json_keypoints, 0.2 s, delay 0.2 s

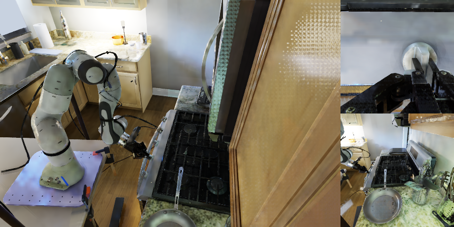R 403 159 15, 79 -19 -59, -22 -97 1, 11. Camera 545 -633 1000, 0 78 -63, 100 1 0
{"arm": {"points": [308.1, 181.7, 85.6, 406.1, 174.2, 15.1, 399.2, 143.9, 15.5]}}

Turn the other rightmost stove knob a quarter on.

{"arm": {"points": [306.3, 180.3, 86.3, 405.6, 170.5, 18.9, 400.5, 151.0, 17.3]}}
